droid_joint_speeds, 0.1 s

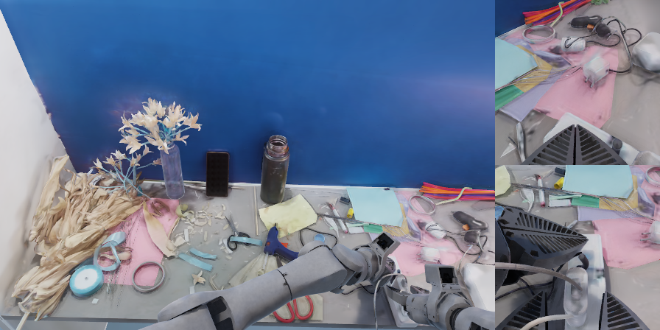R joints -120 -43 33 -136 66 -51 -19, 399 -389 70, 66 1 -75, 2 -100 0, 56. L joints 38 -14 63 -66 -28 42 9, 489 -390 55, 44 -65 -62, -83 -56 0, 0. Camera -35 39 876, 75 -2 -66, 1 -100 3

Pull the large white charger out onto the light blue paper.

[0.04, -0.01, -0.09, 0.05, -0.04, 0.04, 0.00, 0.54, -0.11, 0.05, 0.14, 0.09, -0.20, -0.14, 0.07, 1.00]
